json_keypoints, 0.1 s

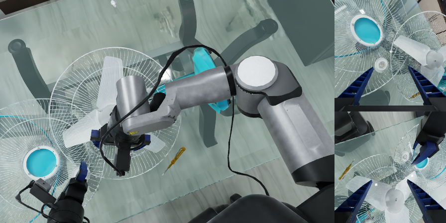R 396 37 179, 1 33 -94, 57 77 27, 102. L 402 198 111, 61 -27 -74, 28 -81 52, 102. Camera 187 -2 1084, 22 -15 -96, -57 -82 0
{"right": {"points": [394.2, -2.7, 292.2, 360.5, -10.5, 162.0, 430.5, 83.8, 195.6]}, "left": {"points": [328.8, 231.0, 199.8, 418.8, 148.8, 142.6, 385.0, 247.2, 78.5]}}

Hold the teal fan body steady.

{"right": {"points": [413.6, -4.8, 305.5, 399.0, -37.4, 175.6, 453.7, 69.1, 200.3]}, "left": {"points": [328.8, 231.2, 199.8, 418.8, 149.0, 142.6, 385.0, 247.4, 78.5]}}
